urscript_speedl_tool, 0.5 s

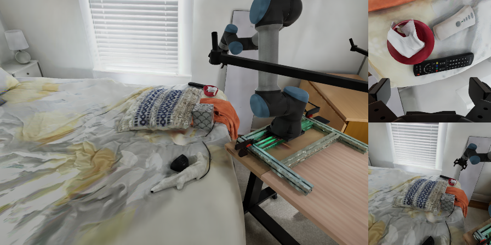R 230 526 1575, -22 91 36, -88 -35 32, 85. Camera 800, 0 54 84, 100 0 0

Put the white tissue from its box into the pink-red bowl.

halt
